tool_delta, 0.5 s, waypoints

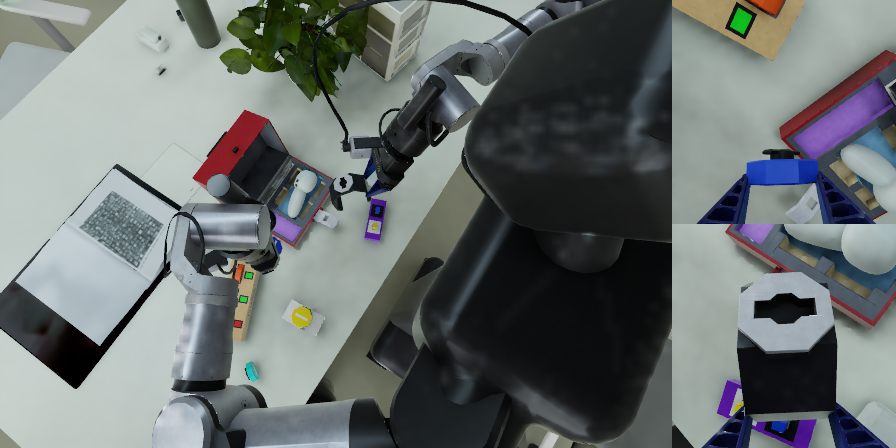R 69 792 318, -48 84 -28, -14 24 96, 48. L -149 779 168, 2 100 9, -38 -8 92, 43. Camera 918, 0 96 27, 100 0 0

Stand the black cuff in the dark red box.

R500500500500500500456 L607445525490567554457
